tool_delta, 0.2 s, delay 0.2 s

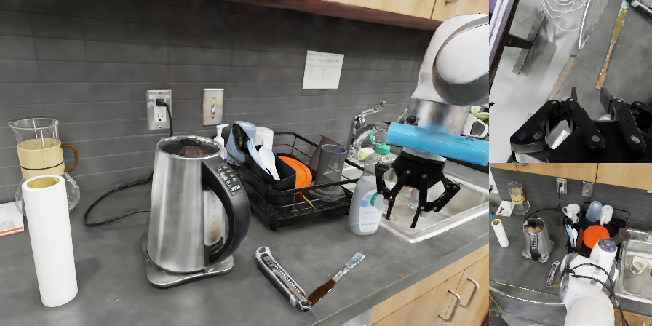R 316 287 498, -8 99 -9, -84 -2 53, 40. Camera 417, 3 37 93, 100 -8 0

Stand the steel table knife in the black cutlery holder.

R498538538499505519500
